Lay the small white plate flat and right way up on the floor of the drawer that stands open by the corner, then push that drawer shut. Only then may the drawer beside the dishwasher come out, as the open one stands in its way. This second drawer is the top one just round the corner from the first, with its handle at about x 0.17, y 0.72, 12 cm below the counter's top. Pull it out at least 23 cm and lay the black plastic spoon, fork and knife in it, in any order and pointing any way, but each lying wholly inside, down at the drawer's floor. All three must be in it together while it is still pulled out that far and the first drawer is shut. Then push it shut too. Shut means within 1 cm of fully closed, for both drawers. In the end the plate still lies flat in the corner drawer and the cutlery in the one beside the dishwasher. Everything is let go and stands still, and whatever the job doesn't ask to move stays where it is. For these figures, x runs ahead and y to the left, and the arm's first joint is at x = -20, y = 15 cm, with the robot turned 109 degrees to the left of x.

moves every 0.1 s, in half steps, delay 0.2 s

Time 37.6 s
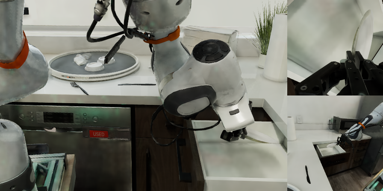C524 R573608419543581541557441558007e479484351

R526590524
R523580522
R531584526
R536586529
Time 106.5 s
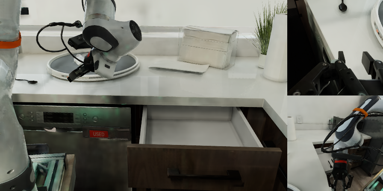C524 R431592501428557539545495589033e455472393

R443518525500510506500
R439518526500510508500
R436516529500510508500
R425516535501510510500
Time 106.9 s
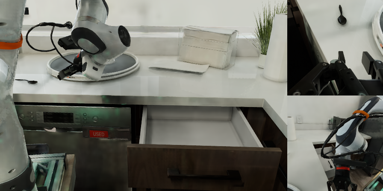C524 R420592505426552543549496587033e456473396

R441518528500508506500
R438516531500508508500
R442514536501510510500
R442512538501510510500
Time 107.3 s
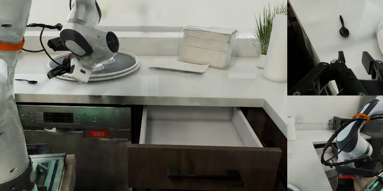C524 R409592509425546547551497586033e457475399

R447514534500510508500
R462516528497508505500
R469516524497508503500
R477516521497506503500
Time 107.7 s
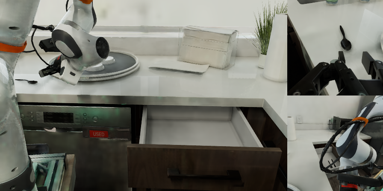C524 R401591512424541550554498584033e459478402

R478516519497506503500
R480516516496506501500
R482518516496506501500
R481518514496504499500
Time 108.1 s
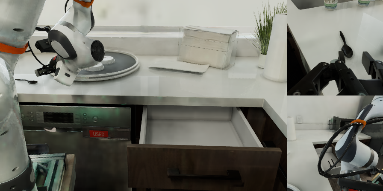C524 R397591515423538552555499583033e461480405

R483518513496504499500
R485518513496504499500
R490518509496504499500
R494518508493504498500
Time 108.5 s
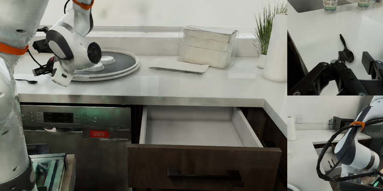C524 R394591516423535553556499583033e462481406

R499518504493504498500
R499518504493502496500
R499518504493502496500
R499518504493502496500
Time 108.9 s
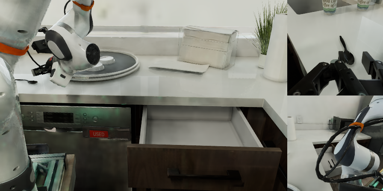C524 R394591517423535554557499582033e462482407

R499514502493502498500
R499510502
R501506502
hold
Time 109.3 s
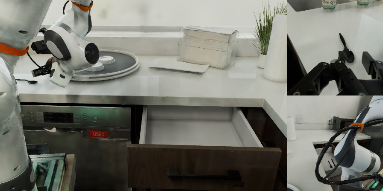C524 R393593517424537553557500582033e463483408

hold
hold
hold
hold
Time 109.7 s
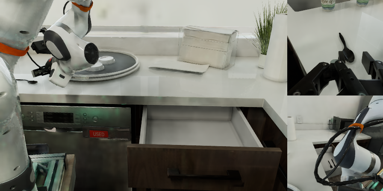C524 R393593517424537554558501581033e463483409

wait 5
R478504511501498498500
R459508523499498496500
R436514538498496494500
R420518548496498495500
R418522555496500495500
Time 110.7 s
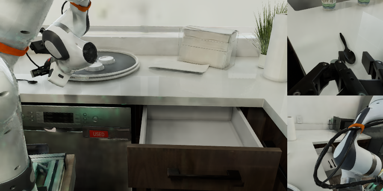C524 R389594519424539552557500582033e461484412

R421524559494502495500
R426526559495502497500
R433524557496504499500
R451522548496504499500
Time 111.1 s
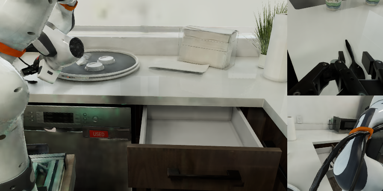C524 R376596526424544549554499584033e457488420

R467530537496504501500
R479536529496504501500
R486538523
R487538520
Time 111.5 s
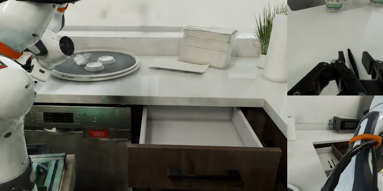C524 R369598531425545548554499584033e453493426

R488534516
R491524513
R496524509
R500524506
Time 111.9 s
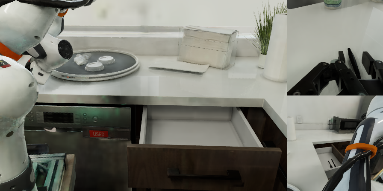C524 R367602533425545548554501584033e453497429

R501526504
R501528504
R501524504
R501518504
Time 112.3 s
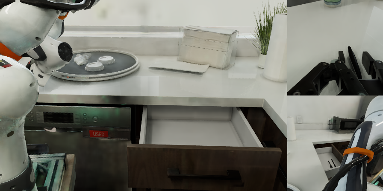C524 R366604533425545548554501584033e453499430

R501514502
R501510502501502498467
R501508502499502498467
R500508500499502498469
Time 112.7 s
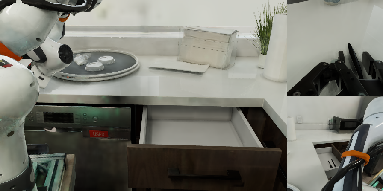C524 R367606534425545548554500584031e453500431

R499508496498502501478
R498508492498500501488
R498508492498500501490
R498508492498500501490
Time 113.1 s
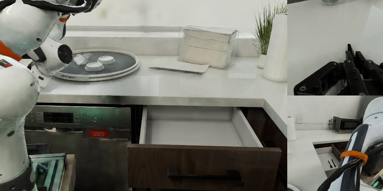C524 R367606535426545550555500583010e453500432

R498508492500500500490
R498508492
R498508492
R498508492
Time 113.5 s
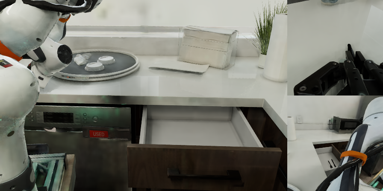C524 R367606535426545550556500583010e453500432

R498508492
R498508492
R498508492
R498508492
R498508492
R498508492
R498508492
R498508492
R498508492
R515488481
R533466471
R557454460498496499490
R580440452
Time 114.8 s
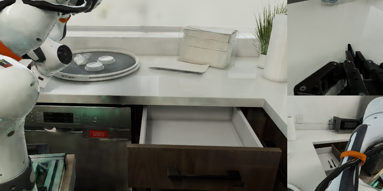C524 R367606534426545550556500583010e454499430

R592430446498494499490
R572436448498492501490
R574450445496490499490
R573464443495488497490
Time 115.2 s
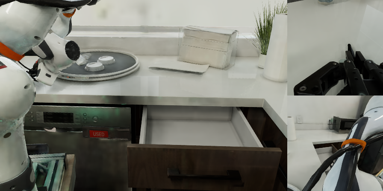C524 R377602533427546551556499583010e457495426

R583470442495486497490
R570476448496488499490
R577480448494488500490
R580482447493488498490
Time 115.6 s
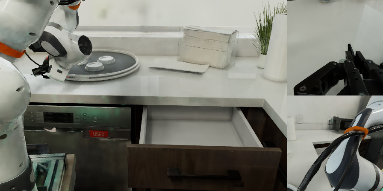C524 R388598529426546549554498584010e459489419

R589482447493486498490
R573480450493488498490
R575480449493488498490
R576482446491488496490
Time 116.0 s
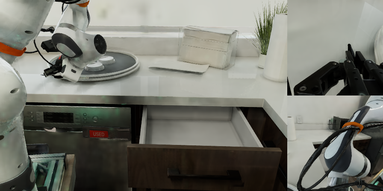C524 R402597526425547546551497586010e461486414

R584484444491486496490
R568484447491488498490
R572484448491488498490
R576484446491488498490
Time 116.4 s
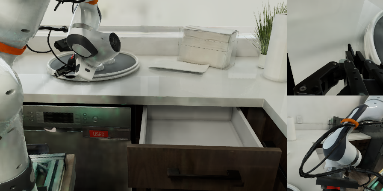C524 R413597524424548543548497588010e462484411

R584482446491488496490
R570480454491490498490
R573480456491488498490
R574480455491488498490
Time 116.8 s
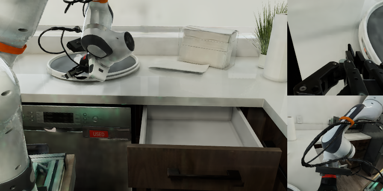C524 R426597520424550541545496589010e464483408

R584482452491486496490
R569482457491488498490
R573482456491490498490
R576484455491488498490
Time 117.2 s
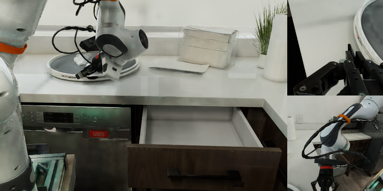C524 R438596517423552537541496591010e466483406

R584484452489488499490
R571484456489488499490
R573486458490490501490
R575490457490488501490
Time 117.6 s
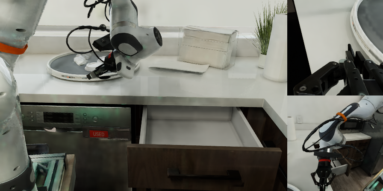C524 R450595514423554535538495592010e468484404

R583492457490488501490
R570494461490488501490
R572494462490490501490
R576494461490488501490
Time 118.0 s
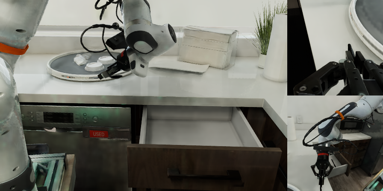C524 R462594511423555532535495593010e471485403

R586494458490488501490
R572494460488490501490
R575494457488490501490
R578496454488488501490
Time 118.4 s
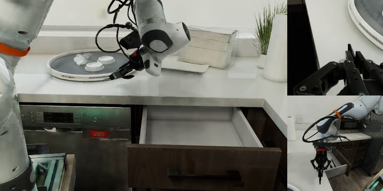C524 R473594508423557529532494595010e475488403

R587496449488488501490
R573496456490490501490
R575498451490490501490
R575498445490490501490
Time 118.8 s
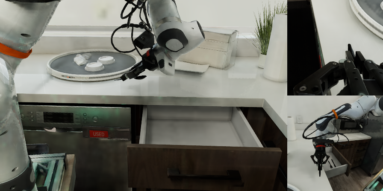C524 R485594505423558526528495596010e479491403

R584498438490488501490
R569496444490490501490
R572498439490488501490
R574500432492488500490
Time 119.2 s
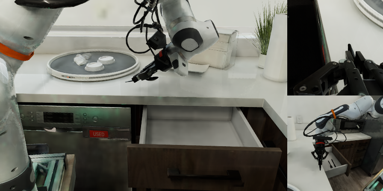C524 R494594501423559524526496596010e482494402

R581502426492486500490
R568500434492488500490
R569502430492490500490
R570502425492488500490
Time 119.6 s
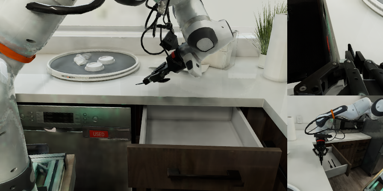C524 R506594494423560520523496597010e486498401

R576502417491488498490
R564502427492490500490
R564510425492490500490
R565520423492490500490
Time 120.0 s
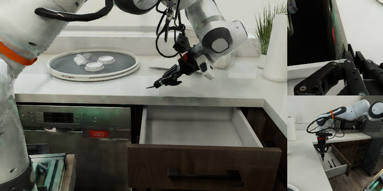C524 R516595488423561517520497598010e490502400

R569530417492488500490
R558524427492490500490
R551540433492492500490
R546554437492492500490
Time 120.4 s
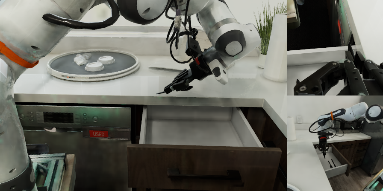C524 R524599480423562515517497599010e493507400

R546566437492490500490
R538554443492492502490
R529562450492494502490
R523570456492494502490
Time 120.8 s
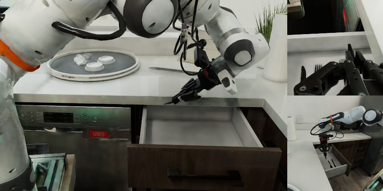C524 R530608476424563513514497599010e496514400

R519580459492494502490
R517568464492496502490
R514574469492496500490
R515576473493496498490
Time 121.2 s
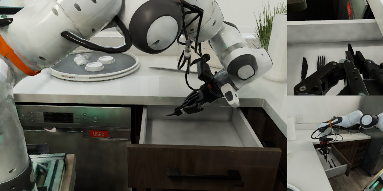C524 R531619473422562512514497599010e499522401

R514574475493496498490
R514568475493496498490
R512552476493496498490
R514542475493496496490
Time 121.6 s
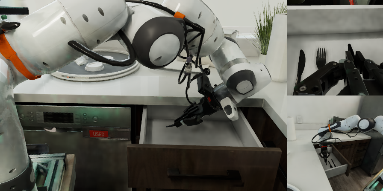C524 R532630473422561512514497599010e500529402

R513534473493496496490
R513528473491496496490
R513524473491496496490
R513524473491496498490
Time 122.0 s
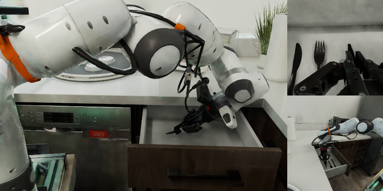C524 R532635473422562512514497599010e501534403

R511524474493496498490
R511524472493496498490
R510522470491496498490
R511516472491496498490
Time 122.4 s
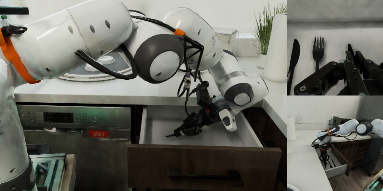C524 R532639473422562512513497599010e501537403

R511510472491496498490
R511504472491496498490
R510502470491496498490
R510500470491496498490
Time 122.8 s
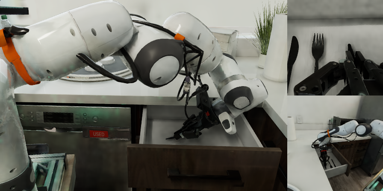C524 R532641474422562512514497599010e501539404

R507498473494498500490
R503498480
R500498485
R500498492
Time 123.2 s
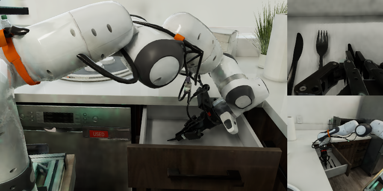C524 R533641471423563510512499599010e501539404

R498498494
hold
R496498501
R495498504
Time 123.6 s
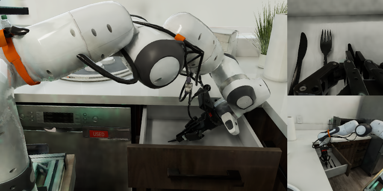C524 R534641469423563509512500599010e501539403

R495498504
R495498504
R495498504
R497498503
R497498503
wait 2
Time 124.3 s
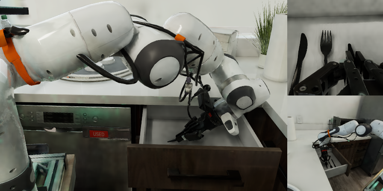C524 R533641470422562509512500599010e501539403

hold
R502498501
R502498501
hold
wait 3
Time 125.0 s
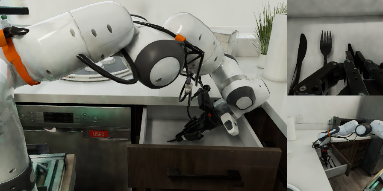C524 R533641470422562509512500599010e501539403

hold
hold
hold
hold
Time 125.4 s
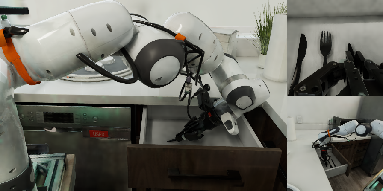C524 R533641470423563509512500599010e501538403

R502500499500500500518
R502500499500500500518
R502500499500500500518
R500500500500500500510
hold
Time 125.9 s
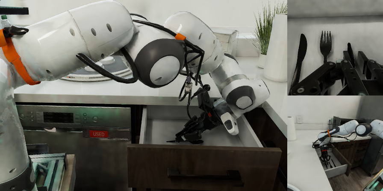C524 R533641470423563509512500599022e501538403

hold
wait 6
R500470500
R500442500
R499396498
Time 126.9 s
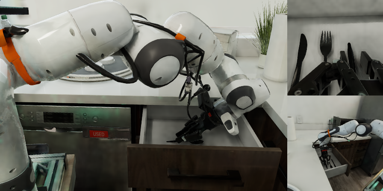C524 R533641470423563509512500599028e501536403

R496360495
R496342472503500497500
R496340449508502493500
R494376423512502490500
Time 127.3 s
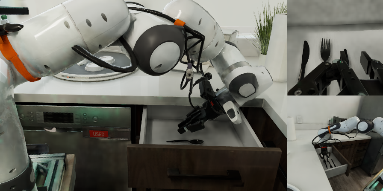C524 R535626470424565509512499599028e500526400

R491416407518502489500
R489450399521502486500
R484476423518502491500
R484490425519502488500
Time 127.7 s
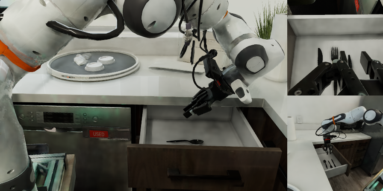C524 R538609459429569514513494599028e496508393

R491498426521500486500
R497500418522500481500
R499496434518500484500
R503492430520502484500
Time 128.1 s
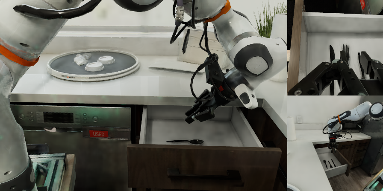C524 R538609447434572520513485598028e492497385

R504492428522502481500
R507494419523502479500
R506492434520500482500
R507492431520500482500
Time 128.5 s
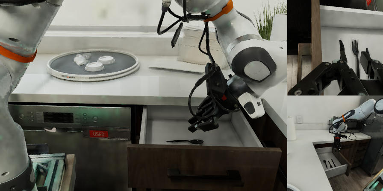C524 R539610435440575527513476596028e488490379

R509492431521500479500
R511494424523500479500
R510492441520500482500
R512494436520500482500
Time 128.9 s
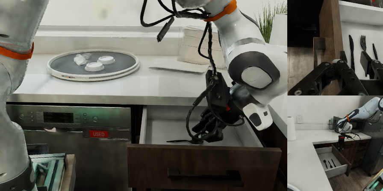C524 R540610422446577534512468594028e483485373

R516494433521500479500
R518496426522500477500
R516496441519500480500
R517510443519500480500
